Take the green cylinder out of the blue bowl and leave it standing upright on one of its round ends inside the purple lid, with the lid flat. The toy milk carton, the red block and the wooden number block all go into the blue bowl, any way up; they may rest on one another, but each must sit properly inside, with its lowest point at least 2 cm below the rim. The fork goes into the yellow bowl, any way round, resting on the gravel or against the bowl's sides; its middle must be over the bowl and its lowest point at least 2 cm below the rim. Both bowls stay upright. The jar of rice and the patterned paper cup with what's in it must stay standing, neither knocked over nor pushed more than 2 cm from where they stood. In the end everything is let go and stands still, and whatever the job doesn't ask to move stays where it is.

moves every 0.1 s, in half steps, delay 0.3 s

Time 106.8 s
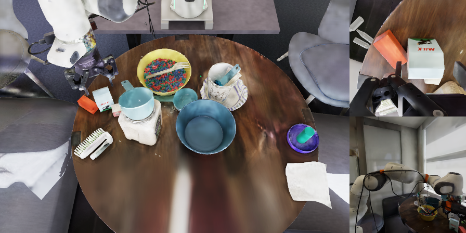C563 R443683368506599485592500539074e493602484

hold
hold
R504522493
R509544486
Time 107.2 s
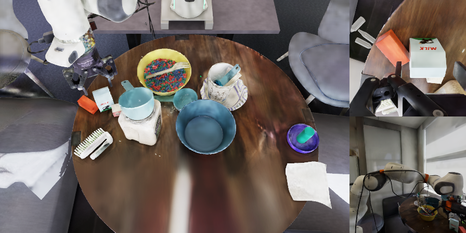C563 R442683368506599484593500538074e493603484

R511552486
R513554487
R511536494500498500494
R508516500500498500495
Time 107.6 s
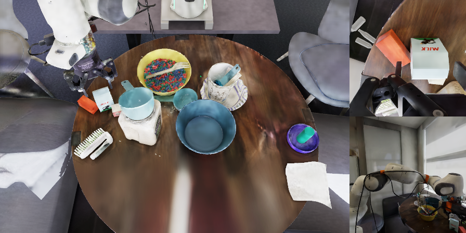C563 R443688366506599484593500537074e492604483

R507502504500498500490
R507496507500498500494
R507496507500498500488
R507496507500498500493
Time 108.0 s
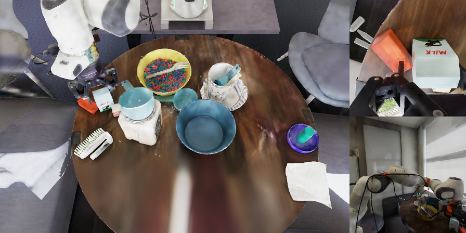C563 R443691365506599484593500538068e492605481

R507496507500498500460
R507496507500498500460
R507498507500498500460
R507498507500498500460
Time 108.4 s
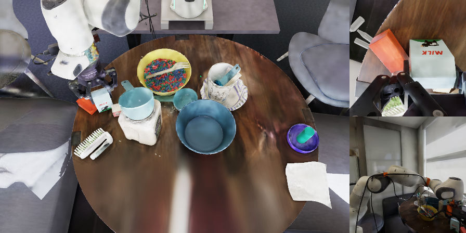C563 R443691365506599484593500538054e492605481

R506498506500500500460
R504498504500500500460
hold
hold
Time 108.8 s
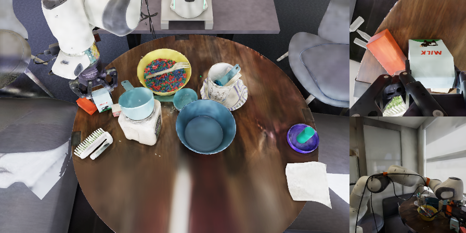C563 R444691365506599485593500538051e492605481

hold
hold
hold
hold
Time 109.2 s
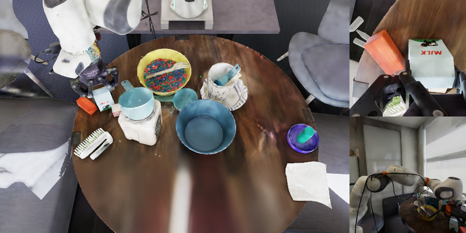C563 R444691366506599485593500538051e493604482

R511466526
R522432554
R542406580
R559388602
R580390610
R595396608
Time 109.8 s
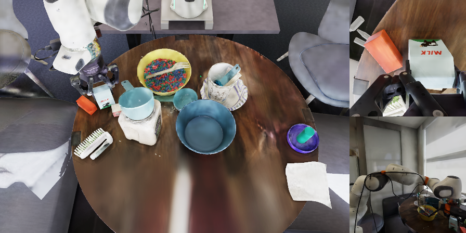C563 R445685368505598483593501538051e495600487

R603420584504508499490
R604442560504514499490
R599458540504518499490
R593476515504520499490
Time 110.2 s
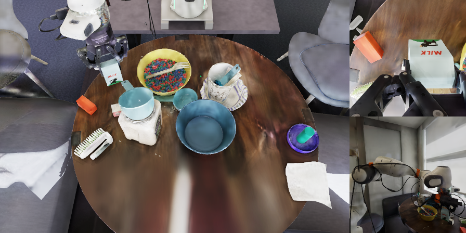C563 R458667382506598482593502538051e503591501

R588486498506522500490
R584492482506522500490
R577498467506522503490
R572502457504522504490
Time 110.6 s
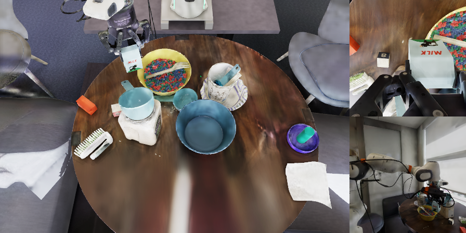C563 R472662384506598482595500531051e509587508

R568502447504522504490
R541502454501516504490
R536506442501512504490
R536508431501508504490
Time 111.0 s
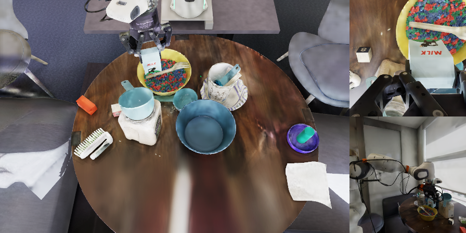C563 R487662380505598483597499522051e511587508

R544508420503506503490
R534508430503504503490
R536508425
R537508421503504503490
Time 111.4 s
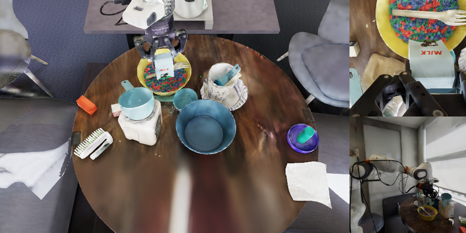C563 R495663375504598482598499519051e512588505

R546508413503504503490
R533506428504504504490
R535508424504504504490
R536508422504506504490
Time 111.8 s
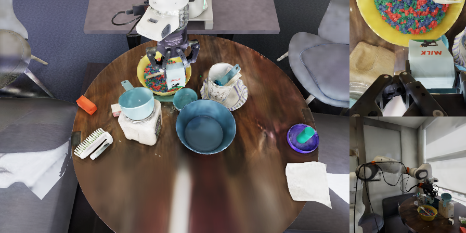C563 R503664366505598482598499519051e512590498

R542506414506506503490
R530504431506504503490
R530506425506504503490
R530506420506504503490
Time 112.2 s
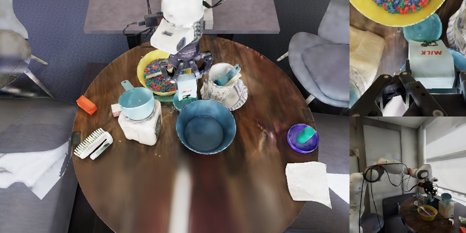C563 R511665358504598481598499519051e512594491

R537506410506504503490
R527506425504504504490
R525522422504506504490
R523536421504506504490
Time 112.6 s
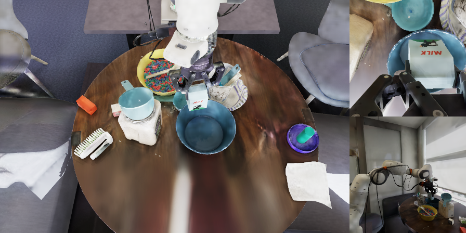C563 R518665349505598482598499520051e513599482

R522542420506506503490
R515564432504506504490
R502578448504506504490
R492580463504506504490
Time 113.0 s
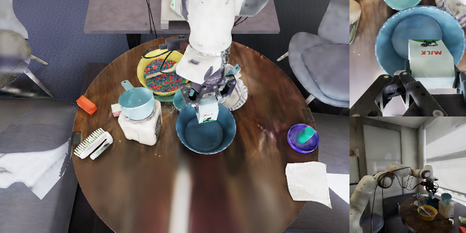C563 R524668340505598482598499520051e514607474

R486556472501506504490
R486544477500506506490
R485536481500506506490
R486536483500504506490
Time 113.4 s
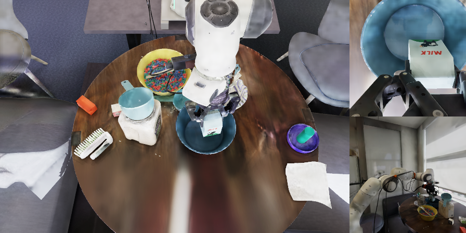C563 R526679336505599484598498519051e515613468

R486538486500504506490
R485538487500504506490
R486536489500504506490
R485534490500504506490
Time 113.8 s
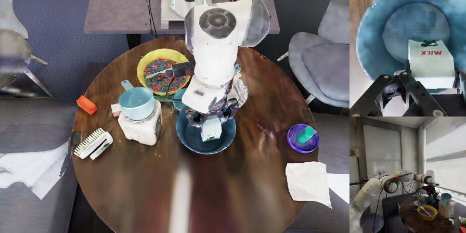C563 R526682335505599484598498519051e515615466

R485532490500504506490
R483530491500504506490
R483526491500504506490
R482520493500504506490
